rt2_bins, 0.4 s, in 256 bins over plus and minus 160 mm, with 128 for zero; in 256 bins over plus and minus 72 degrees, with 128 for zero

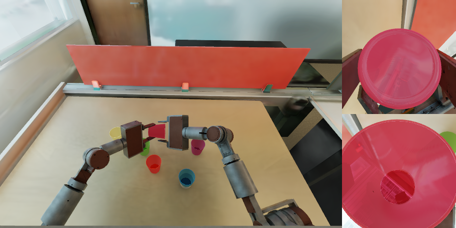R 554 51 177, 45 71 -53, -77 0 -64, 84. L 560 95 172, 63 -71 -30, 42 -1 91, 62. Base. Camera 61 2 831, 68 0 -73, 0 -100 0

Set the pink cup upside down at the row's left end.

0 107 103 144 112 116 141 0 130 147 125 133 128 126 190 128 128 128
